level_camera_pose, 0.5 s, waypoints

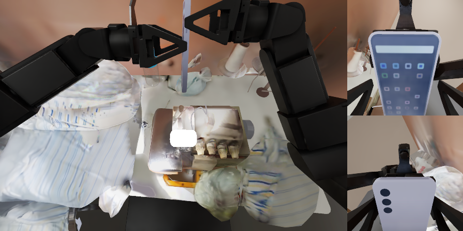R 31 173 305, -100 1 1, 2 50 86, 78. L 13 203 286, 100 -1 -2, -2 -50 -86, 98. Base. Camera 577, 0 87 49, 100 0 0
R508543326400501501502550586078 L503551322600499498498450414098 B500500500

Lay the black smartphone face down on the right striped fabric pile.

R517544326400504501504552585038 L495552321600504496498451413100
